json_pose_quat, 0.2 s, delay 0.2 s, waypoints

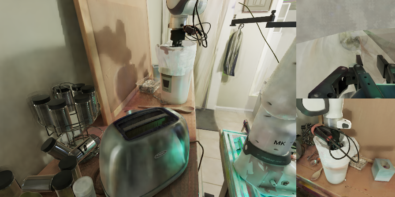R 374 -340 234, 0 2 -100, 28 96 2, 30. Camera 261 494 407, 29 -86 -43, -95 -31 -2
{"arm": {"position": [0.374, -0.340, 0.234], "rotation": [0.003, -0.144, -0.990, -0.011], "gripper": 0.030}}

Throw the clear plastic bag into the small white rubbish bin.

{"arm": {"position": [0.375, -0.348, 0.230], "rotation": [0.004, -0.138, -0.990, -0.002], "gripper": 0.070}}
